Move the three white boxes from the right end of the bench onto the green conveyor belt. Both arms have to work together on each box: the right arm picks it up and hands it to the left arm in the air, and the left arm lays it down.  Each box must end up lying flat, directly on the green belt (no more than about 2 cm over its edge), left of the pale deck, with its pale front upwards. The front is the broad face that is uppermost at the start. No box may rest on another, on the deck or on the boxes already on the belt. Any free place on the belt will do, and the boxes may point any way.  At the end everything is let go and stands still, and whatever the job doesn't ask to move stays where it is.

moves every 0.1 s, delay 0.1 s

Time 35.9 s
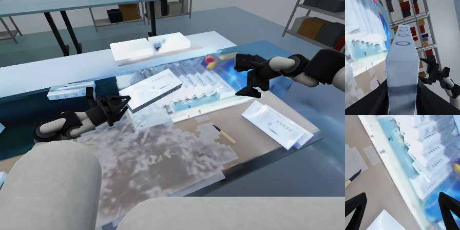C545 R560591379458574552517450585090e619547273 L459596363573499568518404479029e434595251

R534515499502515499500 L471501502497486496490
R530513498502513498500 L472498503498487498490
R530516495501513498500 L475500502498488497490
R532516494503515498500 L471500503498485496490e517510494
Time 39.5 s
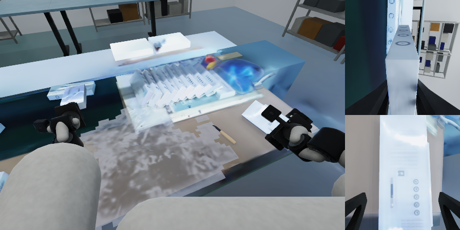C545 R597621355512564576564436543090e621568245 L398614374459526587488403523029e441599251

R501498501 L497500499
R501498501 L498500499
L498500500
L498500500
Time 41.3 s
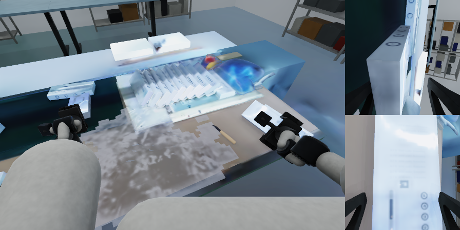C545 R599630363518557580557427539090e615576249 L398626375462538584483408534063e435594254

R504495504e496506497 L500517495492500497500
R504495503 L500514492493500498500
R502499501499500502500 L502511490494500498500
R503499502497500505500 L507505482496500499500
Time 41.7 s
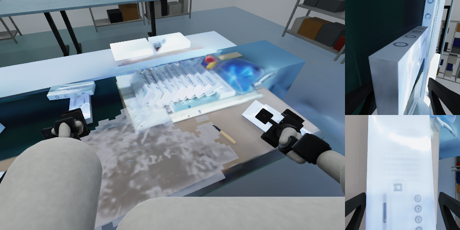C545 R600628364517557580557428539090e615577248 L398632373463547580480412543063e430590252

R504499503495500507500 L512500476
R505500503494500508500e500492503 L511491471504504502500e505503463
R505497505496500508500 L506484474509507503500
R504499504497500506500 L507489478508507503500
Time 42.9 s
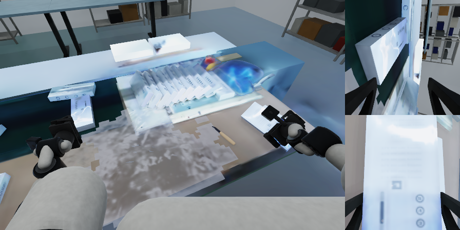C546 R602637362506569572569445547090e614580247 L401624358473529592492404528063e434599232

R502498503 L501494495502502501500
R502498503499500501500 L501495496
R502497502 L503498498e509504499
R502497502 L502499499e509504501
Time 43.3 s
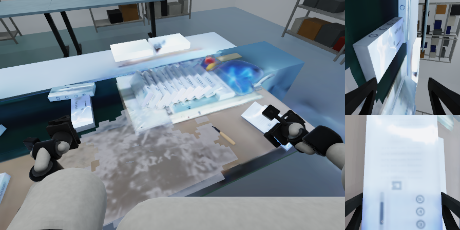C546 R603636363505570571570446548090e614580247 L401622357474527593493404527063e436600231

hold
hold
hold
R501498500
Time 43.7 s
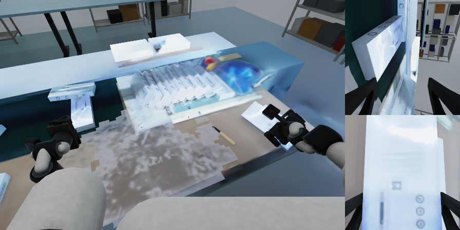C546 R603636363505570571570447548090e614579247 L402622357474527593493404526063e437601231

hold
hold
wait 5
R500501502 L507493501501504501500
R500503503 L514487501503508501500
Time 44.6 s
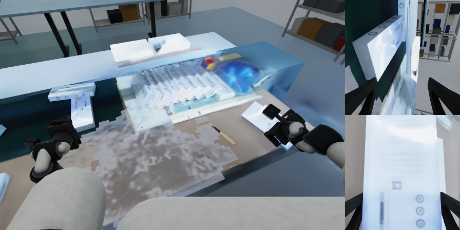C546 R603636363505570571570447548090e614579248 L402622357475527593493404526063e438601231

R501503504 L522482502504513501500
R500502503 L527479503505516502500e501498496
R500501502500499500481 L527480502506517503500e502499499
R499500501500499500481 L526482502507516502500
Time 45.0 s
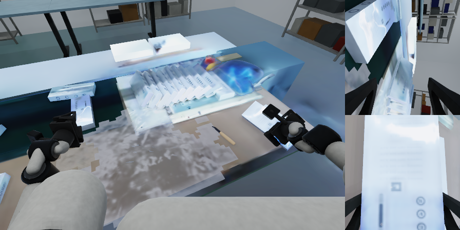C546 R604638364505570571570447547089e614580248 L412615357496522598502402522063e436600230

R498490500500499500482 L525484502506516501500
R497480500500499500483 L526487501505517502500
R490469501500496500483 L521490501505514502500e499499505
R484465502500493500490 L517492501504512501500e503502507
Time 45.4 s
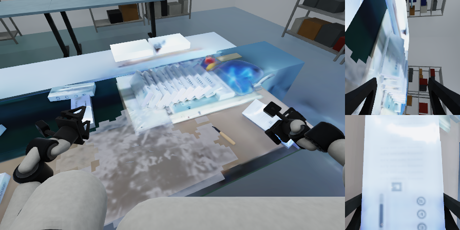C546 R603633365504570571570447548089e615578248 L422611358515515598509401514063e435599230

R481468500499493500490 L515492502504510500500
R477473500498491500490 L515489503505510501500
R472476501498489500490 L516491502505511502500
R472473503499488500490 L516493502504511502500e499499510
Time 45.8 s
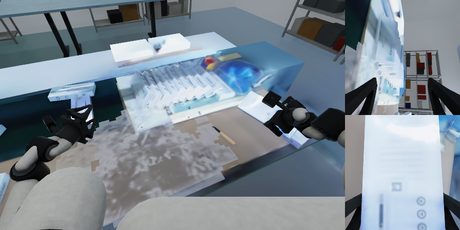C546 R594621365494572569564450558089e618571250 L429608358532510594512401506063e434599232

R469474505500487500490 L518494502504512501500e501501512
R467478504499486500490 L519492502505512500500
R467480504499487500490e504479513 L517493502504510501500
R468481505500486500490e503480514 L518494502504511502500
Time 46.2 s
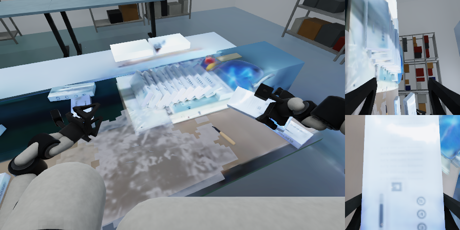C546 R582614366481574565553452570089e620565254 L436607358546506589515401499063e433599236

R466481506500485500490 L520494502504513501500e499498516
R472484505501488500490 L517494502503511501500e502500515
R471485506501488500490 L517492503505510500500
R466487505499486500490 L521493502505513500500
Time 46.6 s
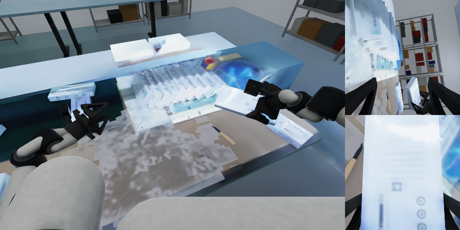C546 R570609367470575559539453579089e619562259 L444605359560503580517402491063e432598241

R469487505500488501490 L518496501503511501500
R470486507501488501490 L516493502504510502500
R466490506499486501490e493496518 L520494502504513501500
R468491504499488501490e493496516 L518496501503511501500
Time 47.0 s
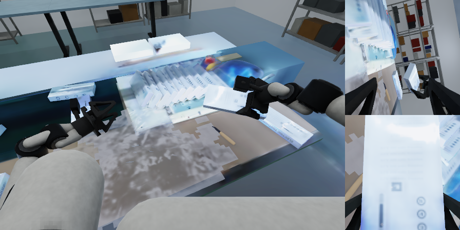C546 R556608368458576550524457587089e617562264 L452605359573501569516403484063e429595246

R470488507501488501490 L517494502504510502500e496492515
R467489508501486501490 L521495502505513502500
R469493503499488501490 L519495502504511500500
R467493503500488501490 L518494503504511501500
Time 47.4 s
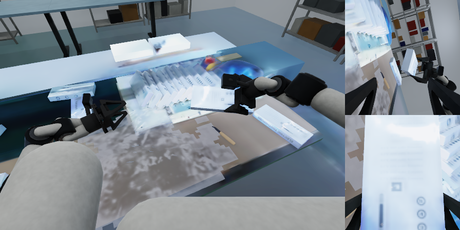C546 R546606369451576542511458590089e614563270 L459604359581500558516404477063e427593252

R465493506500486501490 L521495502504512502500
R468493505500487501490 L520495502503511501500
R469493503500488501490 L517494503503510501500
R471495503500489501490 L518496503503510501500
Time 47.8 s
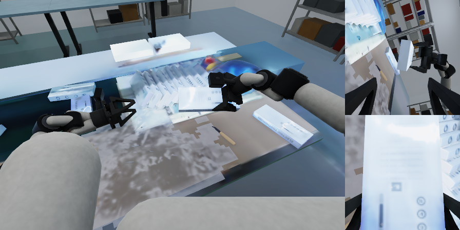C546 R533605370443577530494460591089e608566278 L468604360590499544514406470063e426588259

R473495503500490501490 L519495502503509501500
R477496502500491501490 L513495503503507500500
R482496502500493500490 L512496503502506500500
R485497501500495500490 L511497503502504500500
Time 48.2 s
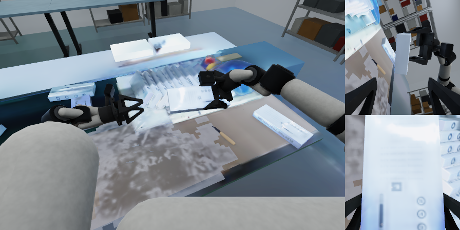C546 R526605372440576523485461591089e604568282 L474604361594500534512407466063e425585264

R487496501500495500490 L510495503502503499500
R488497500500495500490 L509496502502503499500
R490498501500496500490 L508497502501503500500
R489497500500496501490 L508496503502503499500
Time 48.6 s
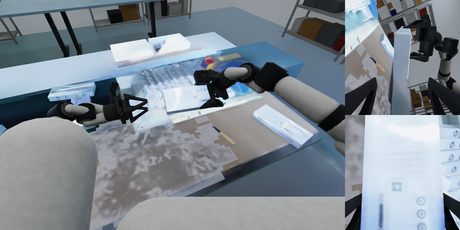C546 R521605372438576519480462590089e601568285 L478604361596501529512407464063e426584267

R489497500500496500490 L508496502502503499500
R491498499501497500490 L506496502
R494497500 L503496501
R497497500 L501497501
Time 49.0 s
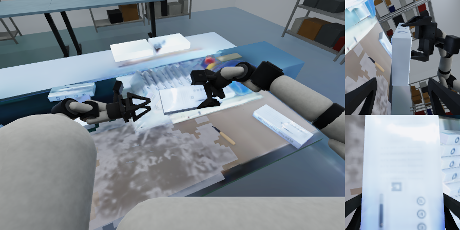C546 R519605372438576517477462590089e599569286 L480603362596500527511408462063e426583269

R497498499 L501498500
R497498499 L501498500
R497498499 L501498500
R498498500 L501498500
R498498500 L500498500
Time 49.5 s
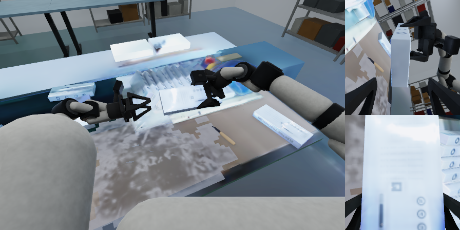C546 R519605372438576517477462589089e599569286 L480603362596500527510408462063e426583269

R499498500 L500498500
R500498500 L500498500
R500498501 L500498500
R500498501
R500498501
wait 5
L508499502501500501500
L516500505503501501500
L522500506
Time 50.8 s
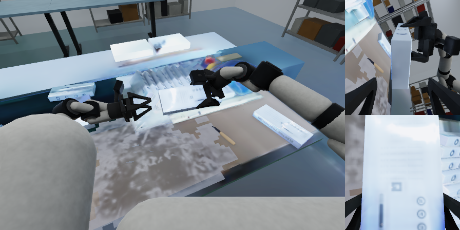C546 R518605372437576517477461589089e599569286 L482604363596500527510409461063e427584270

L520498506
L515499506501499501500
L513498504
L511499502501500501500
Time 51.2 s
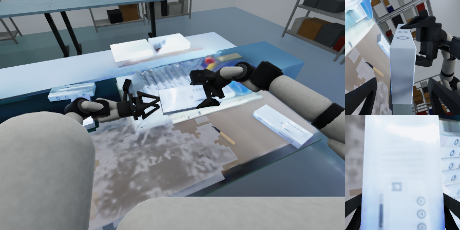C546 R518605372437576517477461589089e599569286 L488604365596499527511409460063e430586272

L510499502
L509498502
L508498503
L508499503
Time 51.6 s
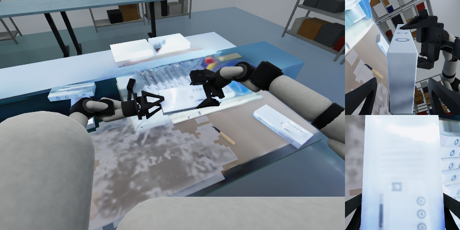C546 R518605372437576517477461589089e599569286 L492604365596499526510409459063e432587273

L508498503
L504499502501500501460
L502499501501500501460
L501499500500500501466
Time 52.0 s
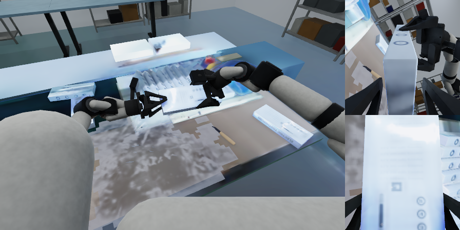C546 R518605372437576517477461589089e599569286 L494604366597499526511410459029e432587273

L501499500500500501486
L501499500500500501487
L501499500500500501487
hold
hold
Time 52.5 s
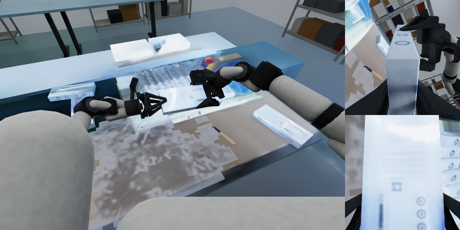C546 R518605372437576517477461589089e599569286 L494604366596499526511410459029e432587273

hold
hold
R500499499499500500514
hold
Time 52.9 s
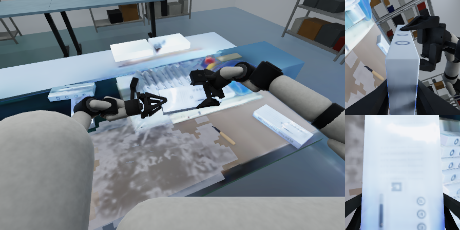C546 R519605372438576517477461589089e599569286 L494604366596500526511410459029e433587273

hold
R499498499
L500498500
R504492498
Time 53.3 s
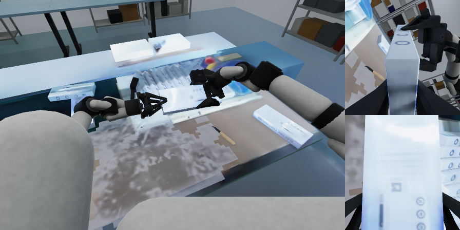C546 R519605372437576517477461589090e599568286 L494604366596501527512410459029e433587273

R508486496
R515477493
R523473492 L500498500
R518482494 L499498500
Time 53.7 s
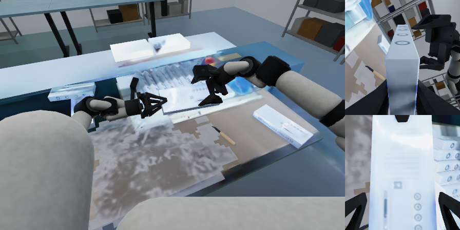C546 R521598370436575516477461589090e602566285 L494604366596501527512410458029e432587273

R523491499499503499500 L489497497499496498490
R532494502497507500500 L479495493498493498490
R533495502497507499500 L477498492498492499490
R533502504496508499500 L473502492497491499490
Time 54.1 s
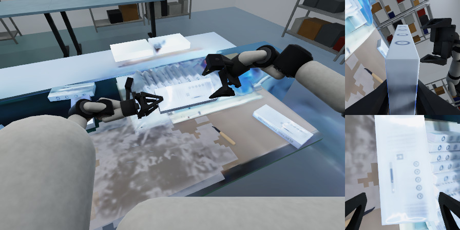C546 R530591371437575520482460590090e607561282 L489602365595499532512409460029e432589269

R533505504496509500500 L468499492497489498490
R538506506496511500500 L462499492497488498490
R527506505497508500500 L478501493497493499490
R525507505497508500500 L480501494497493498490
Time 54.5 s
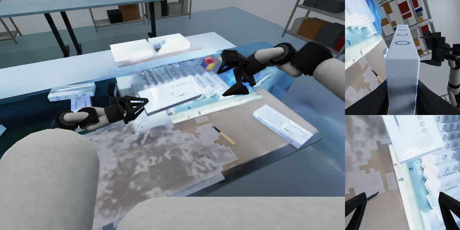C546 R544591374440576524493464593090e611559278 L475603363588498547516407466029e430593258

R532508507496511501500 L472497495498490498490
R540509509496513500500 L463497496498487498490
R542511508496513500500 L466501496497487498490
R538512506496512501500 L466500496497487497490
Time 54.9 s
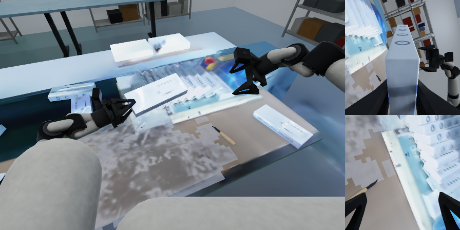C546 R555592377442576530507468594090e613558276 L463602361580497560517406472029e430595252

R539513506495513500500 L466499498497487497490
R539514505495513500500 L467498499498487497490e510508488
R539513505496513501500 L467499499498487497490e511508490
R539514504496513501500 L467499498498488496490
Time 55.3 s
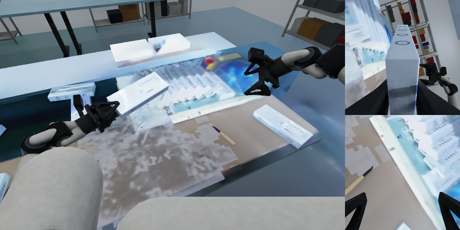C546 R569595380446576535523473593090e615557273 L448602360567496574519404478029e433598246

R539516502495514500500 L467500499497487496490
R539516502495514500500 L463500501497486497490
R537515502496513501500 L465501500497487497490
R537516499496513501500 L465501501497487497490
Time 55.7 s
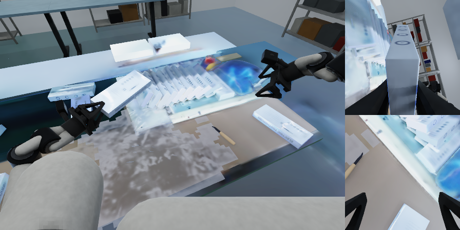C546 R583600382451577541540478589090e616557271 L435602360553496584518403485029e436600243

R537518497495513500500 L464502501497486496490
R535518497495513500500 L466502501498486497490e513506501
R534518495496513501500 L467503500497486497490e514507504
R534520492496513501500 L466502502497486496490
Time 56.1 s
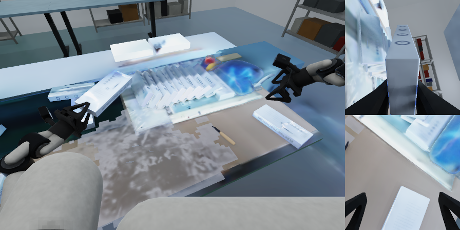C546 R595605381457578545554483582090e617558269 L423604361537498593516402492029e439602243

R534522491495513500500 L467500502498487497490
R532523487495513500500 L468498502498487497490
R531522485496513501500 L468500503497487497490
R531523483495512500500 L468501503497487497490e510503512
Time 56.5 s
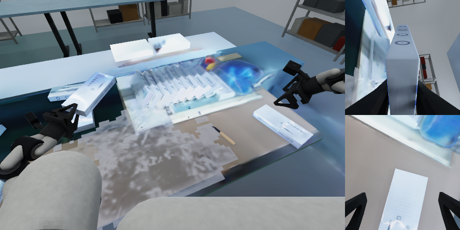C546 R607612378463580548568488572090e618559266 L410606362519502598513401499029e443604245

R526526479495511500500 L469501502497487497490e511503513
R524526476496511500500 L470501503497487497490
R522527473495511500500 L471503503497487497490
R516528470495509500500 L466505503496485497490
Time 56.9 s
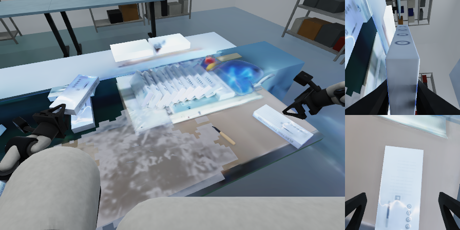C546 R617621371470581550579492561090e619561261 L398608363502505600507400505029e446605249

R513527468496508500500 L463506503495483496490
R508520477497504499500e502506484 L474503502497489498490
R504513487497501499500e500506493 L477503503496489498490
R500505495 L473506503495486497490
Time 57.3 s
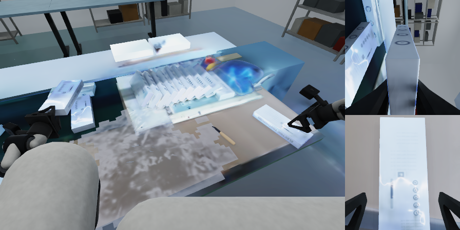C546 R621628362474583549583494555090e621562255 L387611364484511598502401512029e447605253

R499501497 L479505503496489497490
R499500497 L484504503497491498490
R499500498 L484506503496490498490
R500502497 L486506503496491498490
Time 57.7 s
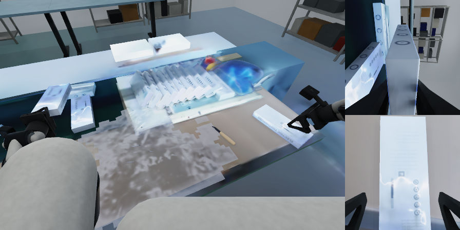C546 R620627363474583550583493555090e621563255 L379614364470517594496401516029e449605257

R501501498 L490504503497493498490
R501501498 L492501502498495499490
L495502502498496499490
L495504502497496499490e496497501
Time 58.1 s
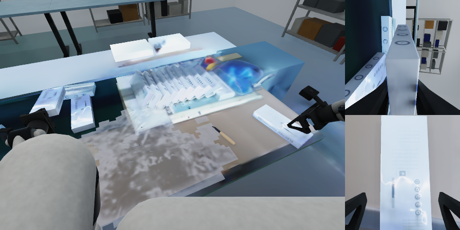C546 R620627363473583549583494555090e621563255 L376616365463520590493402519029e449604260

L494504502497496498490e495497501
L493504501497496499490
L490501500498495499490
L494499501498496499490
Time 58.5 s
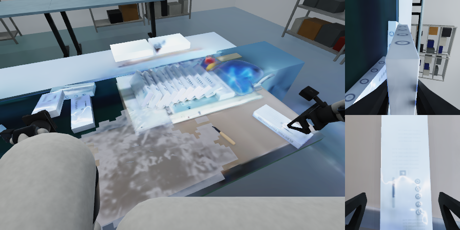C546 R620628363473583549583494555090e621563255 L374619366458525587489403522029e449604260

L498498501e492497495
L498497499
L495495496e501499501
L497496498e504499504
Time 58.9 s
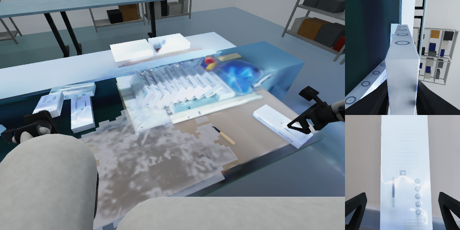C546 R620628363473583549583494555090e621563255 L374620367456526586487404523029e446603259

L497496498e504499504
L498495499
L501497502e503499504
L501498501e505500505
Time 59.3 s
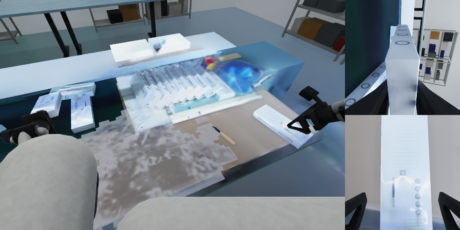C546 R620628363473583549583494555090e621563255 L373619366456526586487404523029e446603259

Le505500505
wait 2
Le504500503
R497508506501500500500 L499510501497501499490
R494517512502499499500 L499519502494501498490
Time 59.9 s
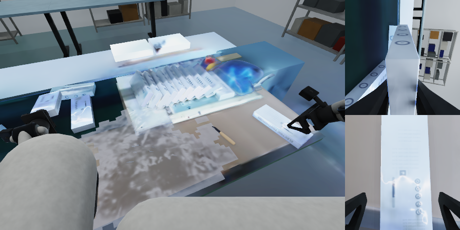C546 R621629362475584549583493555090e620564255 L373620366456527586487404524029e444603259

R490517514505499496500 L499519503494501497490
R490508517509500492500 L496512502495500498490
R494504514507500494500 L493506499498499500535
R496507507503499499500 L496504500500499501535e500498503
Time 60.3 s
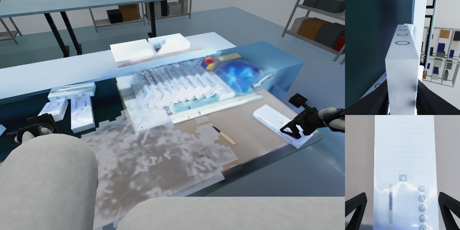C546 R617637366480583553582484555090e617569257 L373627368458534584485406531037e440600258

R500504505 L500510498497499499526e500498502
R504499506 L502513498494500497507
R503494508 L502516496492500496500
R504494507 L497517491491500498500
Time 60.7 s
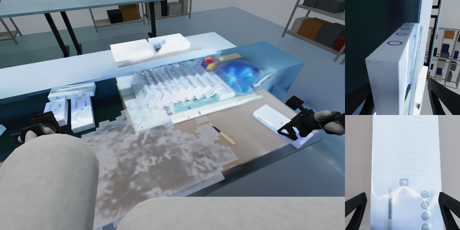C546 R618640367480582553582484555090e616571258 L375632368460541582481409536063e435598257

R503496506 L497514488493499498500
R503497506500500502500 L502512488494500498500
R502497505498500505500 L506507480496500499500
R502497506497500507500 L510501475
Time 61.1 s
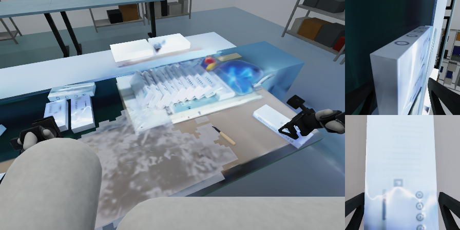C546 R620640367478583552582487555090e616571260 L375636364460547579479412542063e429594252

R502498506497500507500 L509492471504503501500
R500496506498500506500 L507484473508506503500
R499494507500499504500 L507485480508506503500
R499496505500499503500 L508492485505505501500e519511486
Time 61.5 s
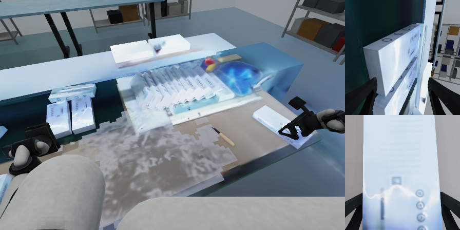C546 R621644368471583548584498554090e613572264 L377632359464540584486408537063e430596244

R499497504 L503490489505504501500e520512494
R499497504500500501500 L499489492504503501500
R499497504 L502491495503503501500
R499497503500500501500 L501492495503502501500e511505499
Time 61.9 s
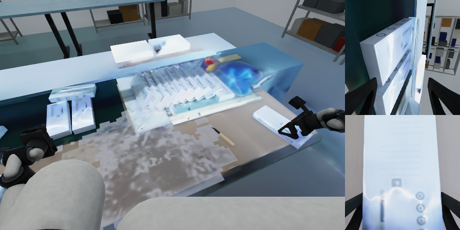C546 R621644369469583546584501554090e612572266 L378628355468533589490406531063e435600240

R499497503 L501493495503502501500e513506502
R500497503 L501495496503501500500
R500497503500500501500 L500494496502502500500
R500497502 L499493496502502501500
